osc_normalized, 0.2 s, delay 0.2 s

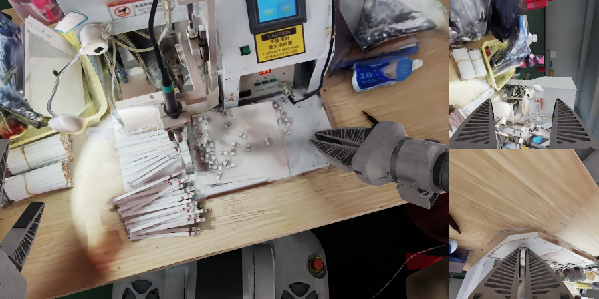R 581 -182 14, 44 57 -70, -79 61 0, 9. L 439 246 241, 94 -1 -34, 34 1 94, 119. Camera 285 -12 798, 33 0 -94, 1 -100 0

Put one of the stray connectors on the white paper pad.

[-0.002, 0.043, 0.043, 0.009, -0.002, -0.062, 0.83, 0.000, 0.000, 0.000, 0.000, 0.000, 0.000, -0.98]
